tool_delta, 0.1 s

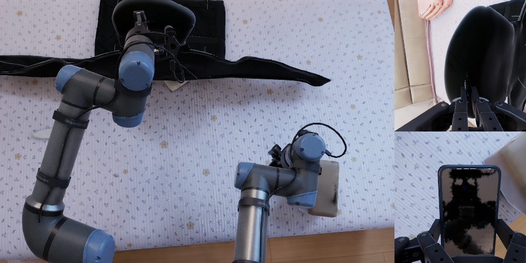R 318 1290 219, 0 100 0, 73 0 -68, 80. L -137 977 572, -5 64 76, 5 76 -64, 10. Camera 1497, 2 97 26, 100 -2 0

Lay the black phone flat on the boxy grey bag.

R515532475501501491489 L500500500500500500491
